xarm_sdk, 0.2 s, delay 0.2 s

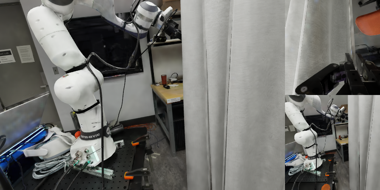R 499 273 494, 67 -31 -67, 42 91 0, 14. Camera 306 -537 478, -12 95 -29, 99 9 -14
arm.set_servo_cartesian([499.0, 272.8, 493.7, 179.6, 48.0, 154.6])
arm.set_gripper_position(133)

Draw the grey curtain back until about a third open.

arm.set_servo_cartesian([499.7, 250.2, 497.0, 179.8, 48.2, 155.2])
arm.set_gripper_position(339)
